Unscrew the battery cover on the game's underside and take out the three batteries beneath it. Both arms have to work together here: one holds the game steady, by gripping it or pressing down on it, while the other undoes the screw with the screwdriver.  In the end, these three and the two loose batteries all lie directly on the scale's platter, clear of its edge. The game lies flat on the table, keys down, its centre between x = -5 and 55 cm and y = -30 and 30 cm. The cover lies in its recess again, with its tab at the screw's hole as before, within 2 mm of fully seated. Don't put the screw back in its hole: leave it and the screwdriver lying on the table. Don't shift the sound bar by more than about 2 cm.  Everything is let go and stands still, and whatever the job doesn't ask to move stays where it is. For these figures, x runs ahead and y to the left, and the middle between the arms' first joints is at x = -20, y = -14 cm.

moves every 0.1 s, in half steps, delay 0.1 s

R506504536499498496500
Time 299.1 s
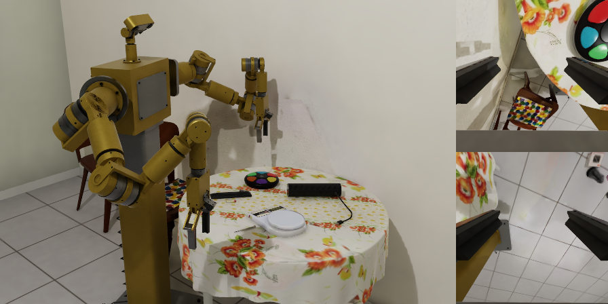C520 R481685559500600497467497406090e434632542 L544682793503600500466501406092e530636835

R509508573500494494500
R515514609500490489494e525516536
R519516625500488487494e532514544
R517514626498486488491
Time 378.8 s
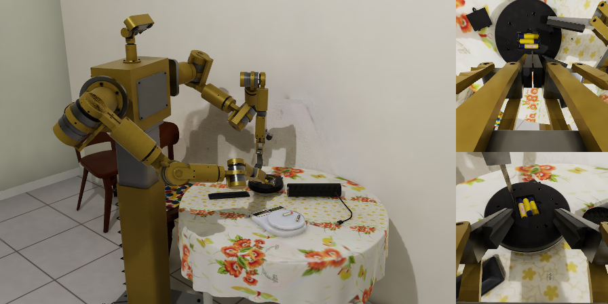C520 R543704721536554576591499458061e451647613 L537687727499600500483499401001e527635777

hold
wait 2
L505500496503502508500
L512502492503502514500
R500504500 L511502494501500510500
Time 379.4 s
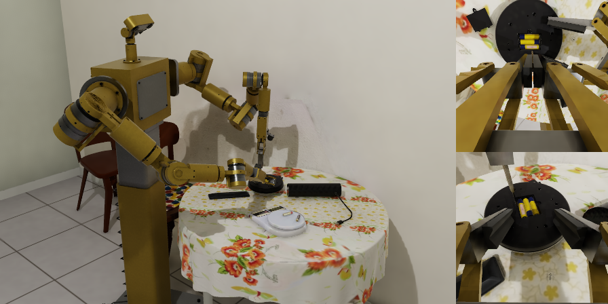C520 R543704721536554576591499458061e451647613 L538688727495600501482500402001e528633777

L504504501
R497504499 L500504500
R497504499 Le506494506
R497504499 Le507494508
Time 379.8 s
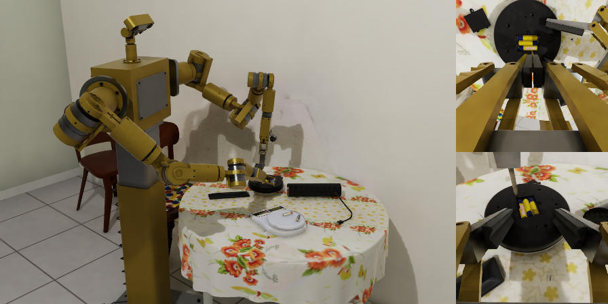C520 R543704721536554576591499458061e451647614 L538688726492600501482500402001e529631777

L505500502
R497504499
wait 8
L499504503
R499504498 L497506503
R499504498 L499508503
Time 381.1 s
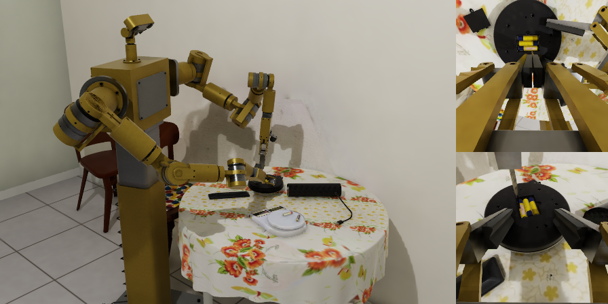C520 R543704721536554576591499458061e451647613 L539688726492600501482500402001e529631778

R497504499 L500512500
L498512501
R499504498 L499512503
L499510503
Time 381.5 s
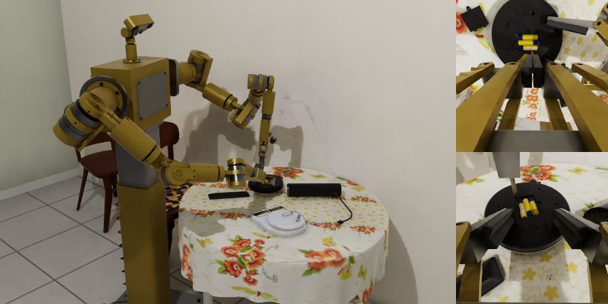C520 R543704721536554576591499458061e451647613 L538690726492600501482499402001e529632779

L497508503e506498511
R497504499 L497508503500540500500e510488511
R497504499 L501506508501580497500
L503504508501588497500
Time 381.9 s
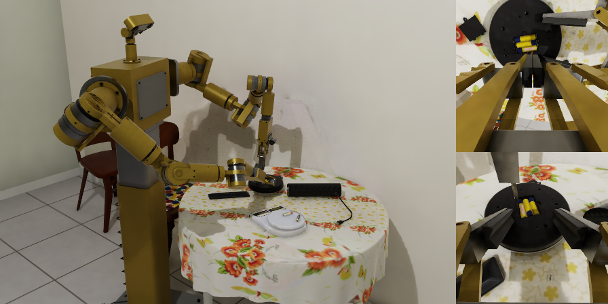C520 R543704721536554576591499458061e451647614 L538692726493600502461499408001e530631780

R499504498 L502502506502588499500
L501502504502548499500
L501502502500508500500
R497504499 L498502501500460500500
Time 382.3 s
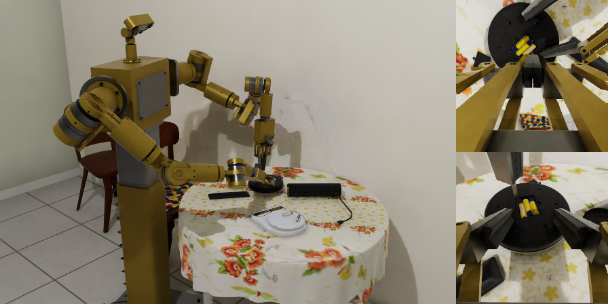C520 R543704721536554576591499459061e451647614 L539692727496600505423500436001e531628780

R497504499 L497502499500420500500
R499504498 L497504497499412503500
R499504498 L497504497499412503500
L497504499501452502500
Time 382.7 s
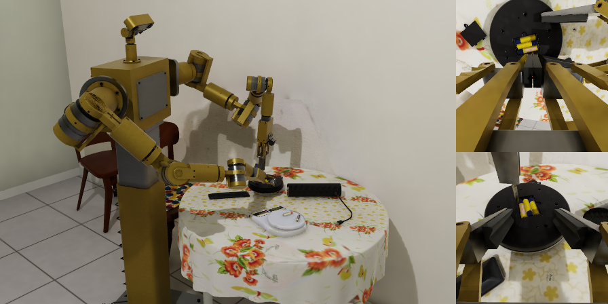C520 R543704721536554576591499458061e451647613 L539692727493600501470499405001e530631781

R497504499 L496502501501492502500
R497504499
hold
R499504498
R499504498
R497504499
R497504499
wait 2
R499504498
R499504498
hold
L496504501496500489500
L492506503490500478500
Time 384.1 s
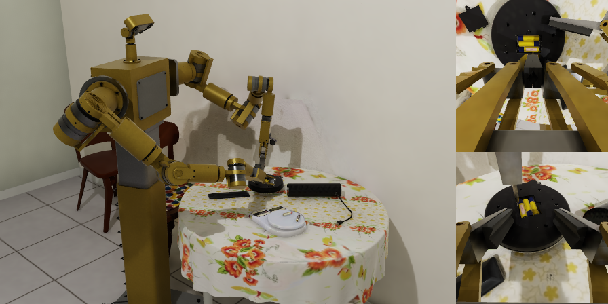C520 R543704721536554576591499458061e451647613 L538692727494600500483499402001e529633781

R497504499 L487508505489500474500
R497504499 L487508507489500474500
R499504498 L486510507489502476500
L486510507489500476500
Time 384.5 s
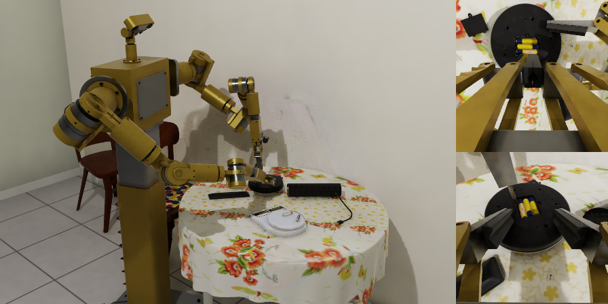C520 R543704721536554576591499459061e451647613 L537693727514599491483494402001e526641786

L486510507490500478500
L486510507491500480500e485528529
R499504498 L486510509490498478500e484528527
R499504498 L486512509490500478500
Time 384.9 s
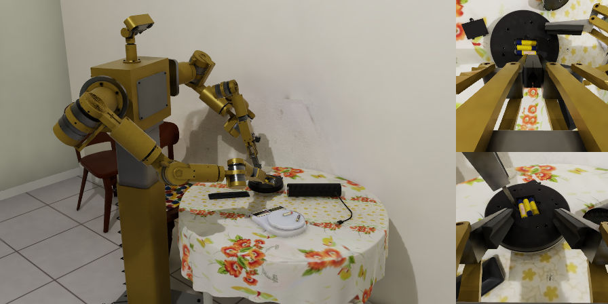C520 R543704721536554576591499459061e451647613 L535693728531594484483488402001e521649790

R497504499 L484514508493500479500
R497504499 L480516505495498479500
R497504499 L465524502494496483500
L466524501494496483500
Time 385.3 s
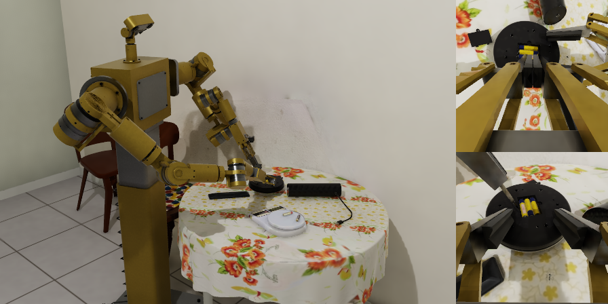C520 R543704721536554576591499458061e451647613 L535693729548585479482486403001e503664790

R499504498 L473522503493496481500
L478522504497498480500
L479522505497498480500e457522547
R498504501 L487516505496498478500
